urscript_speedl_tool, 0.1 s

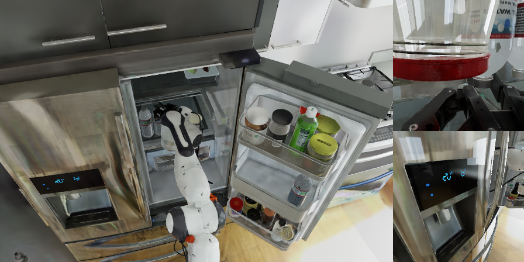R -196 1038 1152, -59 11 80, -80 0 -60, 28. Camera 1235, 0 73 69, 100 0 0

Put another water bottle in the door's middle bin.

speedl(in_tool([-0.015, -0.005, -0.004, 0.00, 0.00, 0.00]), a=5)
rq_move(255)
